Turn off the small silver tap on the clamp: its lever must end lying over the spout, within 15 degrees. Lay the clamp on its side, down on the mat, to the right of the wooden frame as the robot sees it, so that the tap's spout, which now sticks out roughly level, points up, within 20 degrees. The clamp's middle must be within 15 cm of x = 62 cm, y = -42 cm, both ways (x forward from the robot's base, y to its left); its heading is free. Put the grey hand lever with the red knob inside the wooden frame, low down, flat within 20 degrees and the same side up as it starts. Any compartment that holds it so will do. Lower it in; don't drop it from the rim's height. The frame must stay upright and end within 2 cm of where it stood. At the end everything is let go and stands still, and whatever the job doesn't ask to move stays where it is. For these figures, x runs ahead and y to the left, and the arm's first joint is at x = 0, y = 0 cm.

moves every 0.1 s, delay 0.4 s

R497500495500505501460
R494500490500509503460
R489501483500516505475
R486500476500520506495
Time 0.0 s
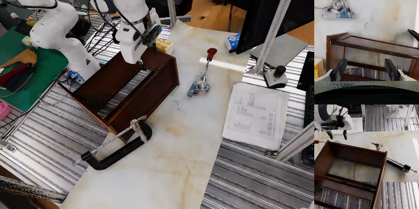C557 R466632384502600501450502413080e366531438

R485499470499524507500
R484498467499525508500
R484498466499526509500
R485499466499527509500
R485499466499527509500
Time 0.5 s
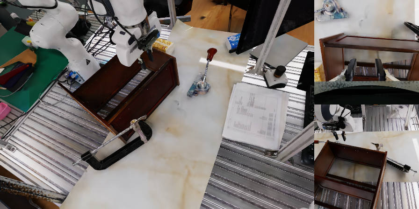C557 R463632381500600502438501421039e366532437

R485499466499527509500
R485498466499527510500
R485498466499527510500
R485498467499526509500
R485498466499526509500
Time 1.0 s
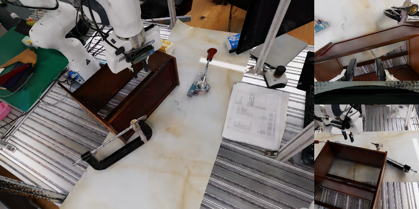C557 R456633370491600504416495446039e370532434

R485498466499527509500
R485498466499527510500
R485498467500527510500
R485499467500527509500
R486499467500527509500
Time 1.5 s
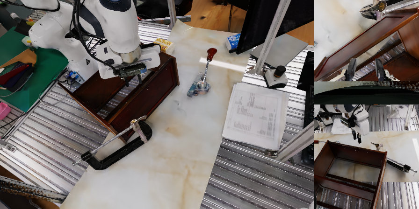C557 R450633359484598509404486477039e375534428

R486499468500527509500
R487500469500527508500
R488501470501527508500
R488508470501528507500
R488514470501528507500
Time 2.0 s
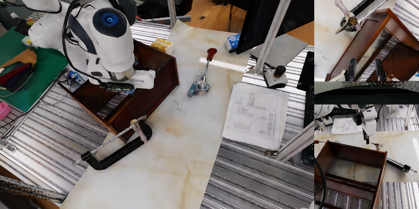C557 R443633348477596515404475510039e380537422

R488524470501526506500
R488531472502524506500
R492528478502520504500
R492530478501519504500
R492530478501519504500
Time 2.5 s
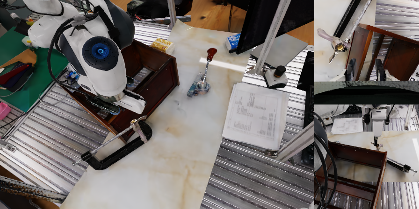C557 R436636337474594522415467540039e385542414

R493528479500518504500
R493528478500517503500
R495526479500516503500
R494528478499514502500
R492532477499512502500
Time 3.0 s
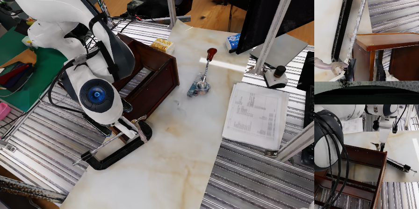C557 R430648329473592530429460558039e390548406

R492533477499509502500
R491536476498507502500
R490539475498506502500
R489541474498506502500
R488544472497506502500
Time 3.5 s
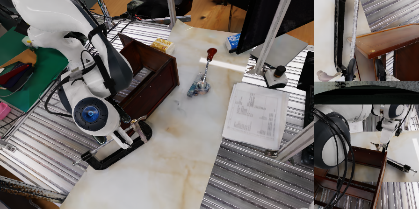C557 R428651327476590535441457569040e391552402

R487546471497505503500
R487548470497505503500
R486550470497504503500
R487550471497503502500
R487550471496502502500
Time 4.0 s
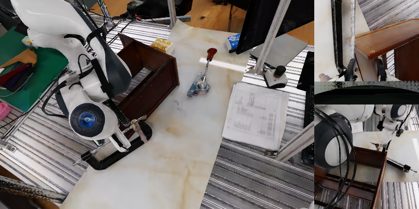C557 R428651326477590538447456572041e392553400

R500500500500500500500
hold
hold
hold
R500494497500500500495
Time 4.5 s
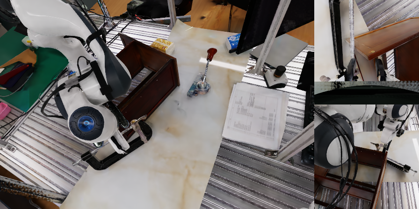C557 R428651326477589539449455573040e392553400

R501488494500500500495
R495486485500500501495
R488485477501501502500
R478492470502501504500
R472500465503500505500
R475516470503500504500
R482527477502499504500
R490524485502498503500
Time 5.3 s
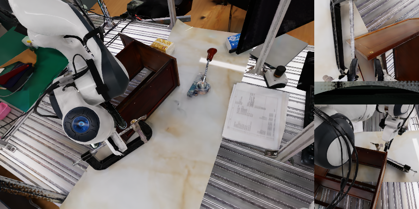C557 R426647323477589539451454574034e392554399

R497522492501498502500
R501519494
R503516496
R503514497
R504512498
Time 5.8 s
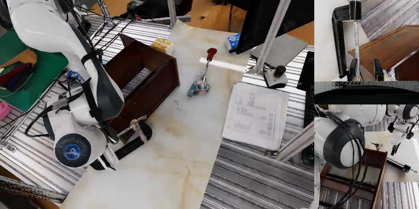C557 R419654316474587543454450573033e393561392

R505510500
R505509501
R506509502
R506509503
R506509503
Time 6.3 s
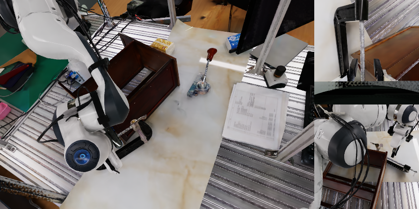C557 R419660315473586543454449573033e395564390

R505507503
R504504503
R503502502
R503501502
R503501502
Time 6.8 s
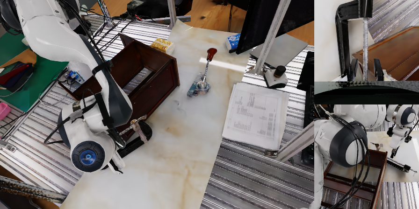C557 R420663315472586542453449573033e395565390

R503501502
R503501502
R502501503
R501500503
R501500502
R500499502
